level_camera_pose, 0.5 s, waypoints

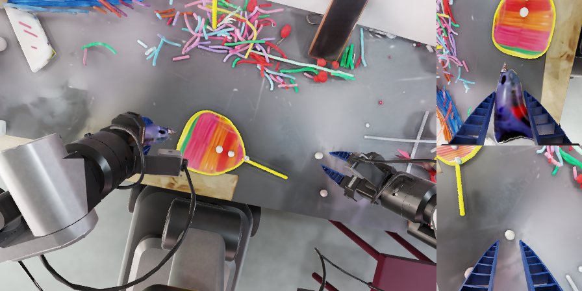R 353 655 -87, -41 87 27, 57 1 82, 36. L -112 567 -14, 21 96 21, -14 24 -96, 51. Camera 699, 8 99 -6, 100 -8 0
R588664228459587527557501582036 L472642246521596521486524404051

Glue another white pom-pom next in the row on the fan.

R585669231459587528557501582036 L472642246521596521486524404009
